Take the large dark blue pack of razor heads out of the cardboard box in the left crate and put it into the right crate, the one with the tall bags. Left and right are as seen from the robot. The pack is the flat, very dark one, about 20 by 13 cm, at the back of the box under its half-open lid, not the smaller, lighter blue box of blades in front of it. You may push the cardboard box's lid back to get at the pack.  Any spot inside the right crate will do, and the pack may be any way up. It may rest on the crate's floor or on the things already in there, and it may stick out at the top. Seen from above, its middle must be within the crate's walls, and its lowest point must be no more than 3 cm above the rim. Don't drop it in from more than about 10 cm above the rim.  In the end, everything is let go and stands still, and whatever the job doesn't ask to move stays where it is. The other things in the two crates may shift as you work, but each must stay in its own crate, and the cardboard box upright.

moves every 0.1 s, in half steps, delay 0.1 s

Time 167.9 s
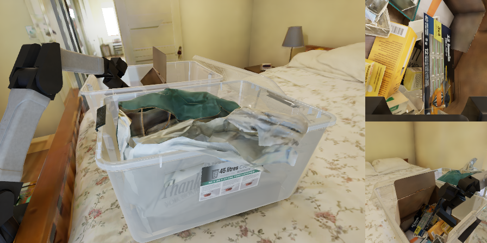C527 R456584448542581541555441559036

R522528514
R521528513
R520530511
R522532510
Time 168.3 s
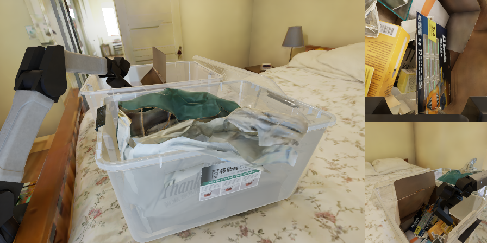C527 R459584450543580542555440558036

R523532512
R517532508494498501500
R513532505
R515532504
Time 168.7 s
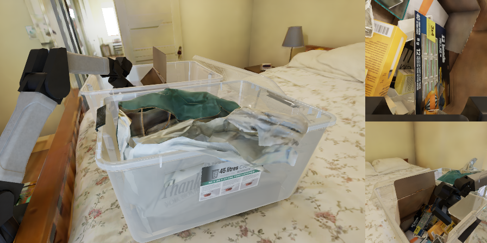C527 R460584451542580542555441559036

R514530502
R515530504
R514530502
R513528499
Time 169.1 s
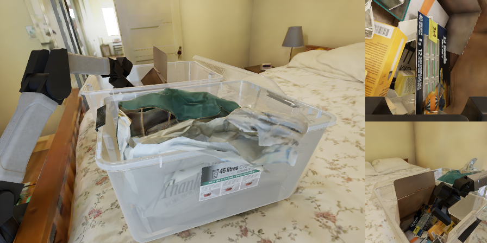C527 R460585452541581542555441559036

R513522494
R504506494
R495498494
R495498494
